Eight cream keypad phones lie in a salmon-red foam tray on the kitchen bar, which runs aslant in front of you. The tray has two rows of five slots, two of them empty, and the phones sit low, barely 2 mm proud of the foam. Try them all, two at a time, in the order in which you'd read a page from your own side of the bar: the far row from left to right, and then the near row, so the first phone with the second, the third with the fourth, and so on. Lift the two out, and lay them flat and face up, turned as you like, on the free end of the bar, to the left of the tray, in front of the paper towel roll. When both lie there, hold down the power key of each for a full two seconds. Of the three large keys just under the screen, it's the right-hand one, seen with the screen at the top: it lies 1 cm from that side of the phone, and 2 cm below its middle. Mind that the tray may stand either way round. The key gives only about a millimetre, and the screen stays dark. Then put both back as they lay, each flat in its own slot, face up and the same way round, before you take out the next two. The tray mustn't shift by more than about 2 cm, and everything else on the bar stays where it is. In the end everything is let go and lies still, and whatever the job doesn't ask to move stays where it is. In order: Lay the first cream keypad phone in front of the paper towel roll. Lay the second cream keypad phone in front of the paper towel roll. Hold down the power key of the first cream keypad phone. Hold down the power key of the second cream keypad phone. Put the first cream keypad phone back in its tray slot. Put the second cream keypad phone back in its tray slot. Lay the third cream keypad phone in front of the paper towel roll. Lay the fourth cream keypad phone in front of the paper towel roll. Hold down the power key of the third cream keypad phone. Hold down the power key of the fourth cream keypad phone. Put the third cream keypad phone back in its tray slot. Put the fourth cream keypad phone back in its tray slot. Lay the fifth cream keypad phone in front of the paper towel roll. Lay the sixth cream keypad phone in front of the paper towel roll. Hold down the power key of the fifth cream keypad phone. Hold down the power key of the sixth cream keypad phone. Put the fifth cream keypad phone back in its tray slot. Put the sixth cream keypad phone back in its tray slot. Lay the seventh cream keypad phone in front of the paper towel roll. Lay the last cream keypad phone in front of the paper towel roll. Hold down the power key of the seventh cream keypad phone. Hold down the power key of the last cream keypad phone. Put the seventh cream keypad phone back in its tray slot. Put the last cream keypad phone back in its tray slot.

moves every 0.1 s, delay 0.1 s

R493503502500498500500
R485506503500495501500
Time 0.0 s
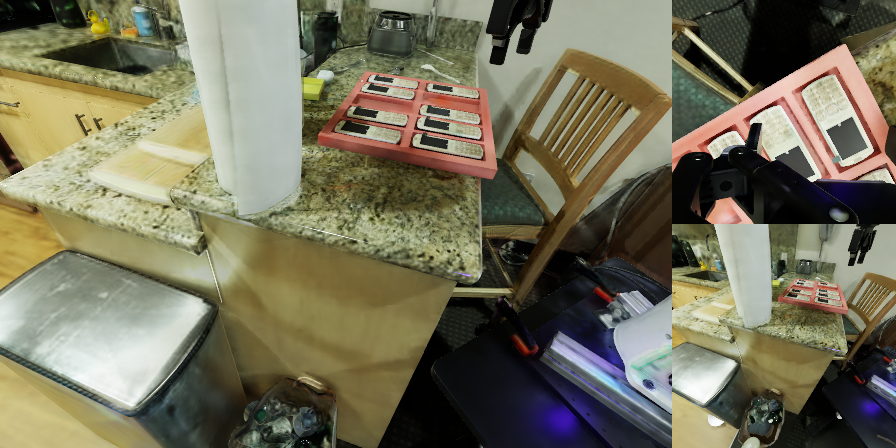C541 R578542398509600495425503433088e643458307

R468512507500492501500
R454517511500490502500
R438524516500488502500
R427530520500487502500
R421536522499486503500
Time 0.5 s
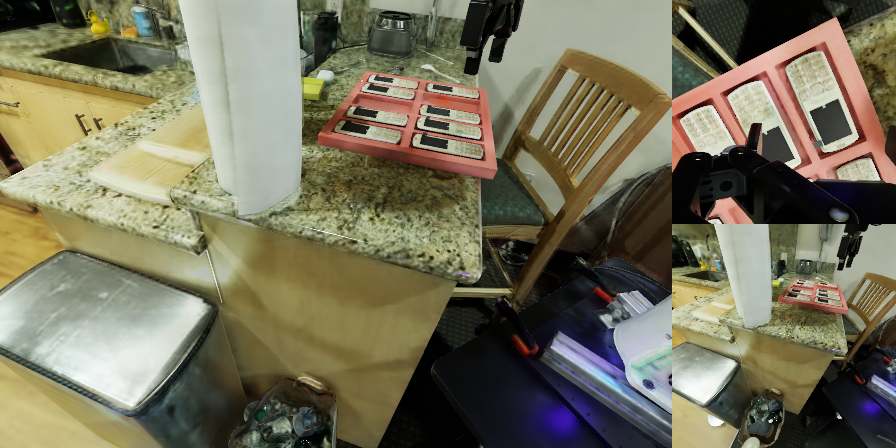C541 R566547400507600498432503427088e638458313

R419539524499486502500
R424542525499485502500
R428543525500485502500
R438541523500485502500
R446539521501485502500
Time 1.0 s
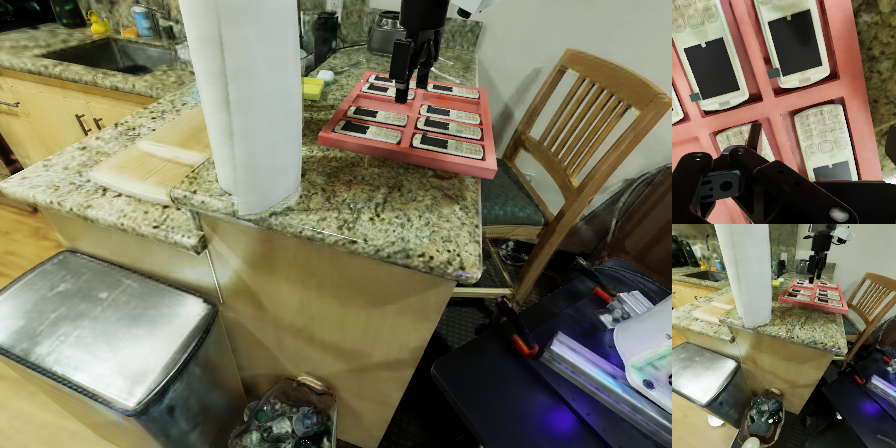C541 R538565405504600498447501415087e622463331

R459532518501485502500
R468526516501485502500
R477517513501486502500
R483511511502487502500
R488505508502488502500
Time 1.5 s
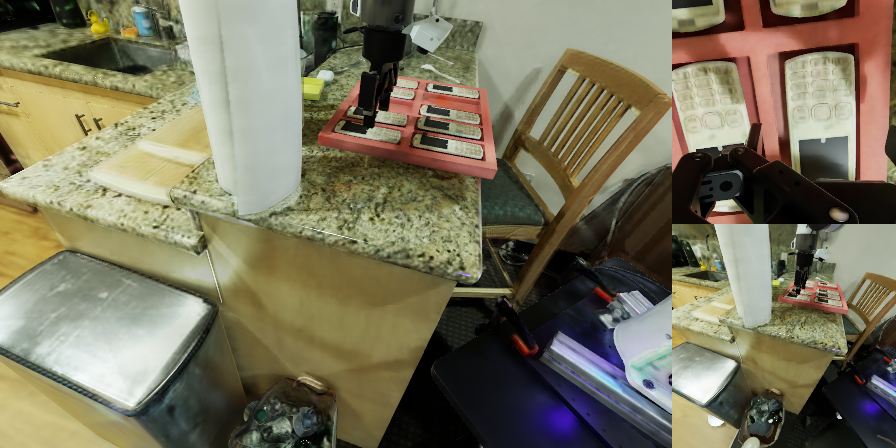C541 R527576409502600498460499409087e614468340

R491502507502489502500
R493500506501492501500
R495499505501495501500
R496499505501496501500
R496498505501497501500
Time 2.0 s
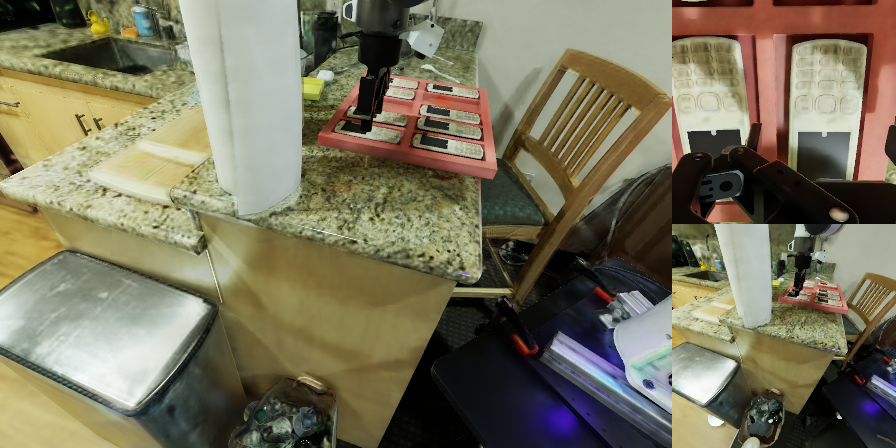C541 R526577409501600499468499405087e612469341

R496498505
R496498505
R497499505
R498499504
R499500503
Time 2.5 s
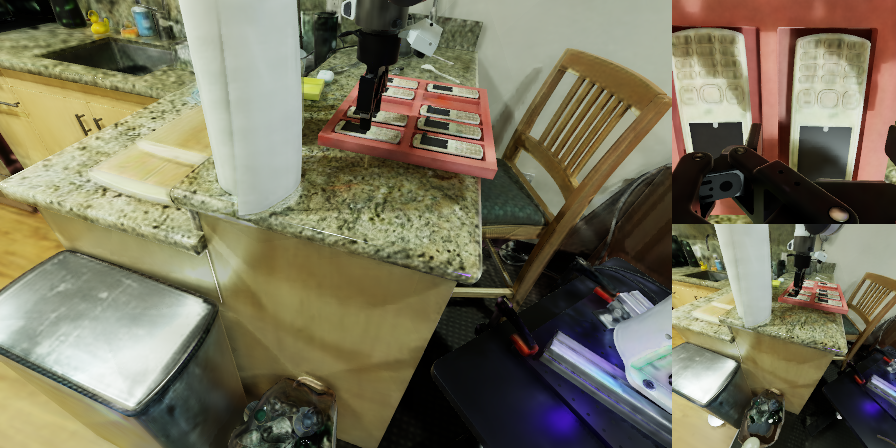C541 R525577410500600500470500405087e612469341

hold
hold
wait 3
R499504497
R498508495
R498511496
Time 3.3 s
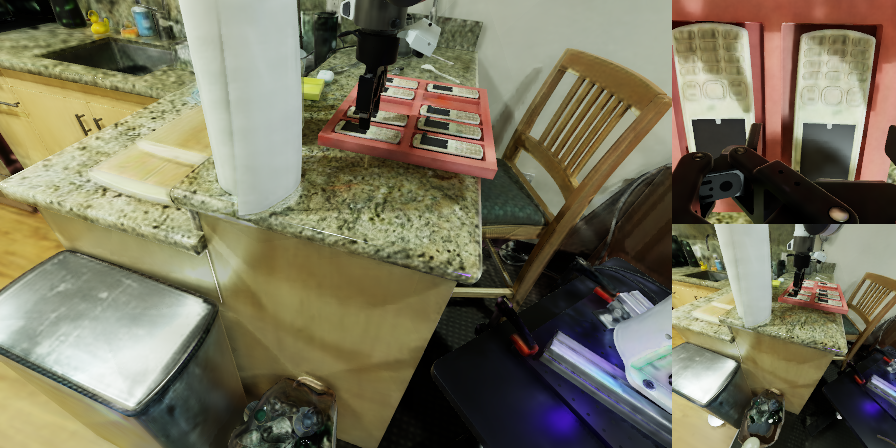C541 R524577410500600500471500404087e612469342

R499512497
R501511498
R501510498
R502506497
R502504497
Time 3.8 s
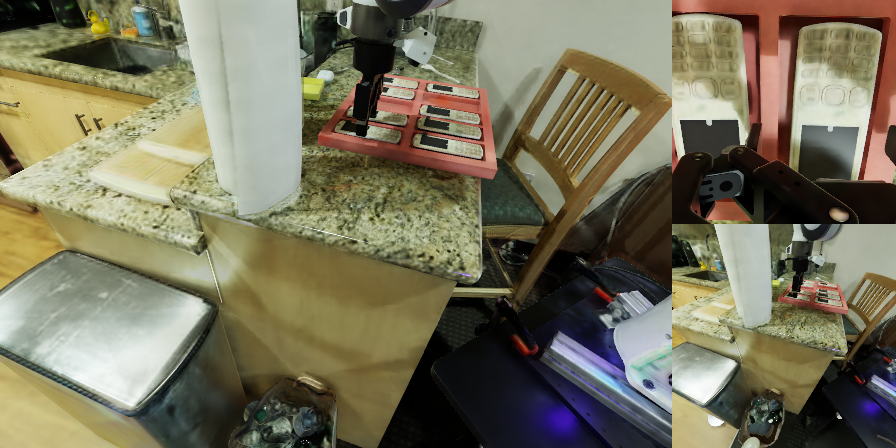C541 R523581410500600499471499404087e611470343

R502502497
R502501497
R503501497
R503501497
R503501497
R502500497
R502499497
R502498498
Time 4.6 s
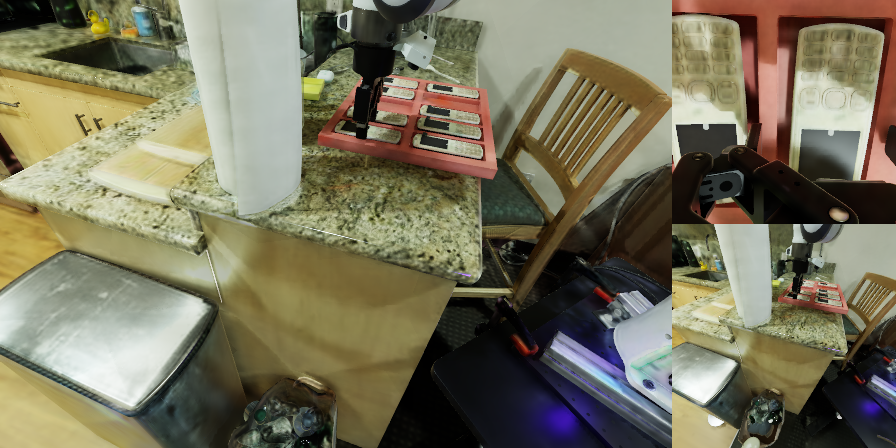C541 R523582410500600499471499404087e611470343

R502498498
R502497499
R502497499
R502498500
hold
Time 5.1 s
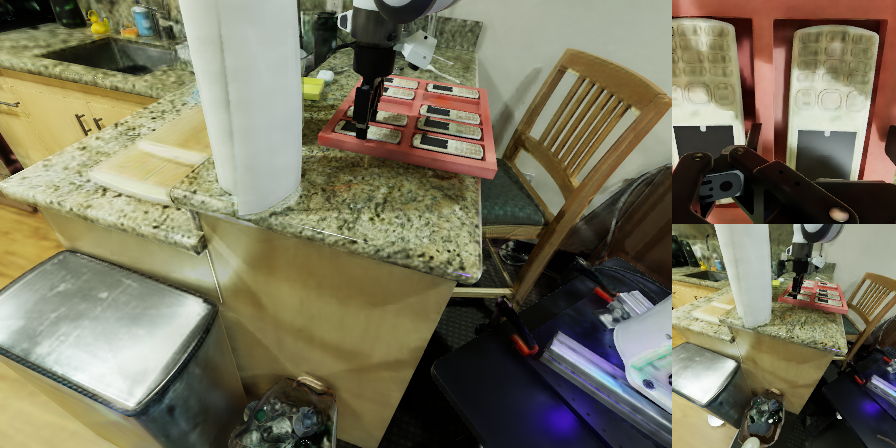C541 R523581409500600500470500405087e611470343

hold
hold
hold
hold
hold
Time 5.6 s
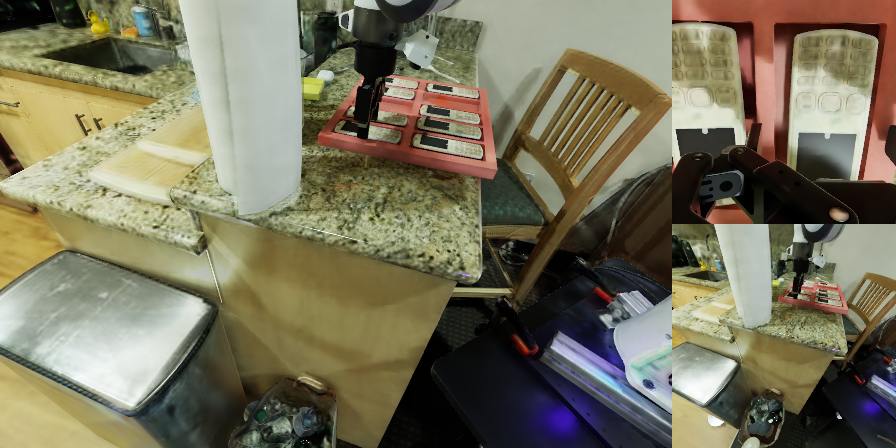C541 R524581409500600500470500405087e611470342

hold
R499501500500500500460
R499501500500500500460
R499502500500500500460
R499502501500500500460
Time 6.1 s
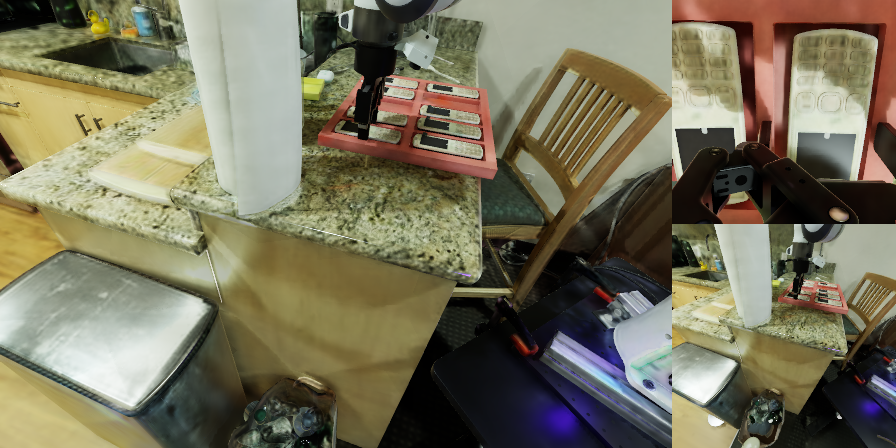C541 R524581409500600500470500405070e611470342

R501505503500501500460
R502508504500501499460
R502509504500501499460
R502509504500501499460
R502509504
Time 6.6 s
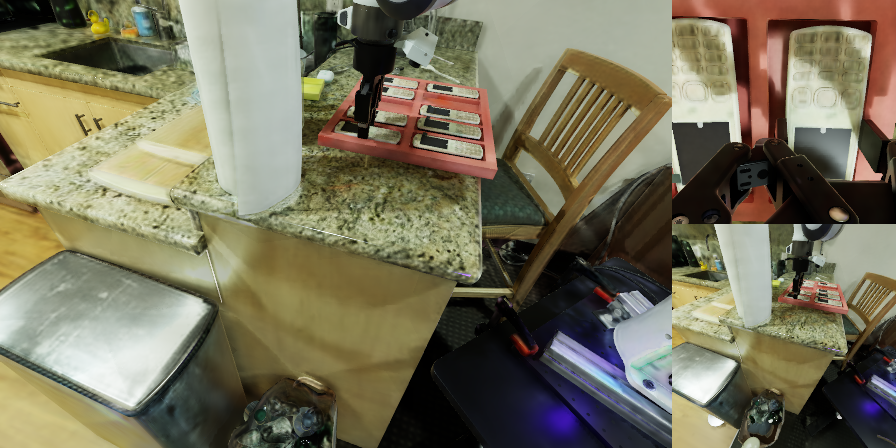C541 R523580408500600500470500404055e612469341

R502509504
R502509504
R502509504
R502509504
R502509504
R502509504
R502509504
R501497502
R500484500
R502473486
R505462472
R510466445
R515475423
R520487406
R524493400
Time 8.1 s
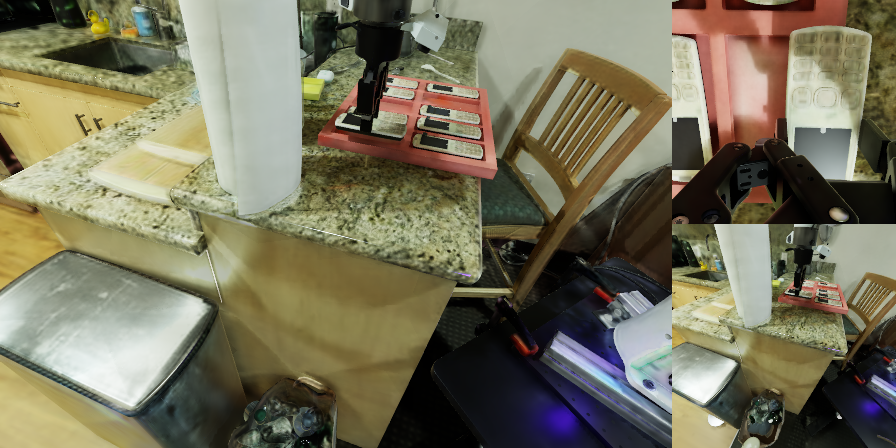C541 R524571392501600501471501404055e618464331

R525496402
R524496405
R523501413
R521505419
R517517438
